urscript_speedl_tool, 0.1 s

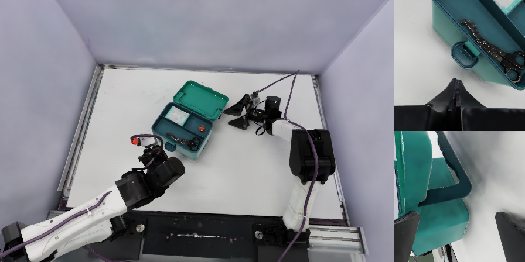R 146 813 417, -85 34 41, 33 94 -8, 91. L -120 696 205, -9 56 82, 93 -24 27, 0. Camera 866, 0 92 39, 100 0 0

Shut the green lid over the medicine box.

speedl(in_tool([0.050, -0.063, 0.095, 0.10, 0.09, -0.18]), a=5) # right
rq_move(0) # right
speedl(in_tool([0.000, 0.000, 0.000, 0.00, 0.00, 0.00]), a=5) # left
rq_move(255) # left
